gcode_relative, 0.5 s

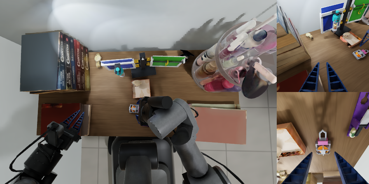R 281 -1 51, 5 38 -92, -99 13 0, 53. L 280 237 148, 76 -41 -50, -47 -88 0, 16. Camera 319 -39 700, 7 4 -100, -5 -100 -5

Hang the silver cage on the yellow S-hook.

T1 G91 G1 X1.7 Y14.7 Z-35.2 A-0.1 B0.0 C0.0 S53.6
T2 G91 G1 X0.0 Y0.0 Z0.0 A0.0 B0.0 C0.0 S16.3
